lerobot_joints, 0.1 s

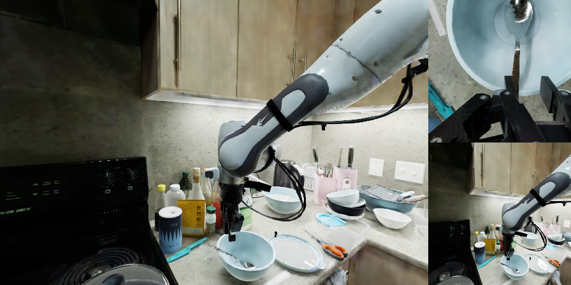R joints 13 25 5 -108 -2 135 -59, 607 191 136, 0 0 -100, -98 19 0, 33. Camera 165 480 469, 88 -46 -9, -46 -89 2
{"j1.pos": 13.0, "j2.pos": 25.5, "j3.pos": 4.7, "j4.pos": -107.9, "j5.pos": -2.2, "j6.pos": 134.6, "j7.pos": -58.9, "grip.pos": 38}

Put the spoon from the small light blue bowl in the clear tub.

{"j1.pos": 12.9, "j2.pos": 25.9, "j3.pos": 4.7, "j4.pos": -107.3, "j5.pos": -2.3, "j6.pos": 134.2, "j7.pos": -59.1, "grip.pos": 38}
